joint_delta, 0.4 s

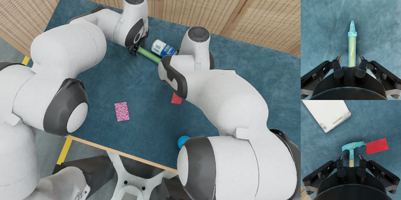R joints 8 37 6 -107 -6 143 80, 617 -99 30, -1 0 -100, -96 29 1, 48. L joints -7 44 -3 -91 3 134 -129, 681 134 41, -2 0 -100, 95 -30 -2, 58. Camera 244 -45 905, 23 6 -97, 27 -96 0

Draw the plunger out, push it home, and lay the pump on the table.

R502511497501498511501501 L496525503511501525495500
